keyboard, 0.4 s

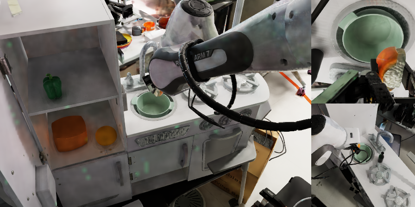R 5 546 685, -23 91 34, -83 0 -56, 31. Camera 737, 0 67 74, 100 0 0

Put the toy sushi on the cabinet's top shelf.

> a21 r61 s60 i5 e2 j3 x31
